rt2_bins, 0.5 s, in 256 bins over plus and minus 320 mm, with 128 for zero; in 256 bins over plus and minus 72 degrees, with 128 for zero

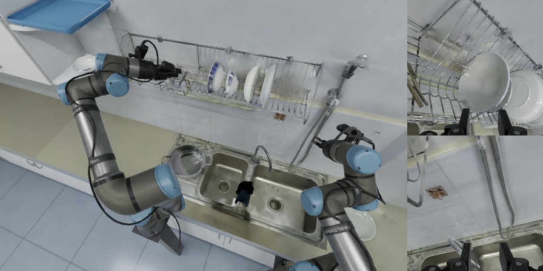R 473 -312 648, 68 10 -73, -13 -96 -26, 34. L 519 360 827, 64 -65 -42, -14 -63 76, 34. Camera -154 -45 1400, 54 24 -80, 35 -93 -4

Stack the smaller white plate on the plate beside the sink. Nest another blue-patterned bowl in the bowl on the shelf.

0 132 165 169 160 114 141 155 154 97 130 125 128 128 155
